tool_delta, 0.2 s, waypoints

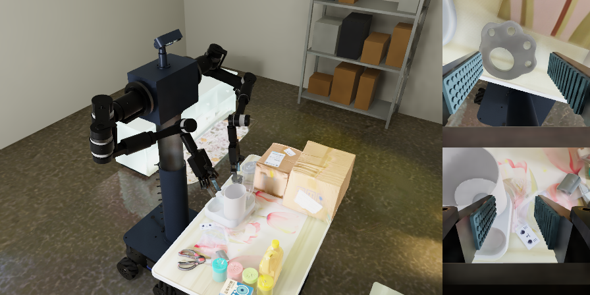R -27 1186 1373, 44 87 -24, -48 0 -88, 41. L 86 1350 1711, 11 99 -2, -22 0 -98, 67. Camera 1400, 0 56 83, 100 0 0

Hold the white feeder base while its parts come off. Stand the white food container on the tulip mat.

R500500500500500500502 L500508489500500500492
